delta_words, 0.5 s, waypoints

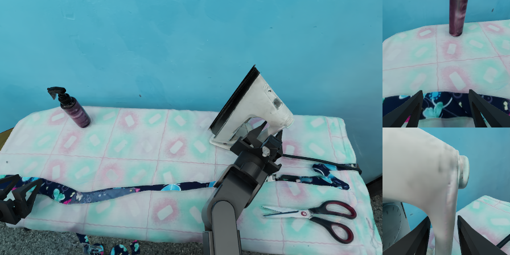R 152 459 272, 59 -1 81, 79 24 -57, 35. L -440 510 180, 17 50 85, 98 0 -20, 61. Camera 560, -6 85 53, 100 7 0

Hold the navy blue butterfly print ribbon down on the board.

R left 1 up 3 tipleft 1 close 35 L tipaway 0 close 1
